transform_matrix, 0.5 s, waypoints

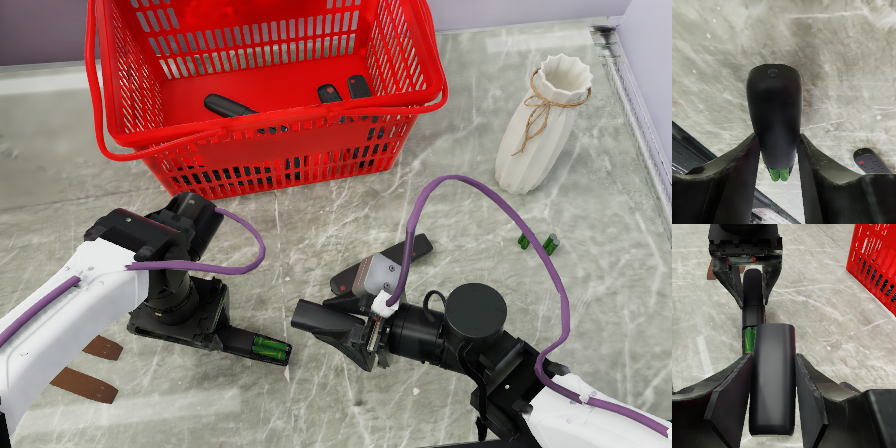R 241 12 162, 33 93 -16, 94 -33 1, 34. L 250 159 78, -1 4 -100, 97 -25 -2, 32. Camera 14 0 870, 44 0 -90, -1 -100 0
right matrix: 0.045 0.944 0.326 0.241 0.157 -0.329 0.931 0.012 0.987 0.010 -0.163 0.162; gripper: 0.034
left matrix: 0.245 0.969 -0.006 0.250 0.969 -0.245 0.039 0.159 0.036 -0.016 -0.999 0.078; gripper: 0.032

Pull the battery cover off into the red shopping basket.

right matrix: 0.188 0.804 0.565 0.347 0.209 -0.594 0.776 -0.013 0.960 -0.028 -0.280 0.238; gripper: 0.000
left matrix: 0.245 0.969 -0.033 0.253 0.962 -0.247 -0.116 0.155 -0.121 -0.003 -0.993 0.053; gripper: 0.000
